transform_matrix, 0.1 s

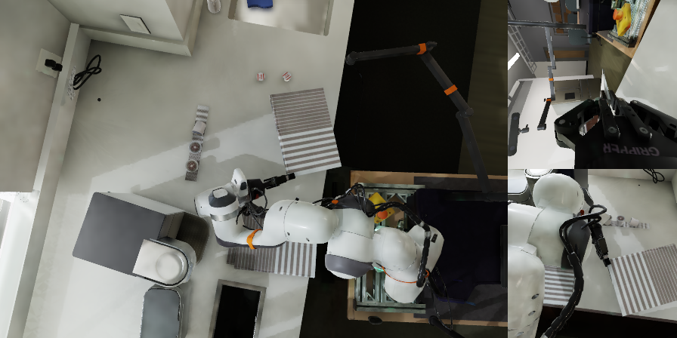R 381 -265 141, -92 -34 -22, 22 3 -97, 13. Camera 508 -186 1429, 0 -8 -100, -100 -4 0
matrix: -0.334 0.222 -0.916 0.381 0.941 0.030 -0.336 -0.265 -0.047 -0.975 -0.218 0.141; gripper: 0.013

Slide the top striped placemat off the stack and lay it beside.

matrix: -0.156 0.173 -0.973 0.403 0.988 0.024 -0.154 -0.282 -0.004 -0.985 -0.175 0.128; gripper: 0.000
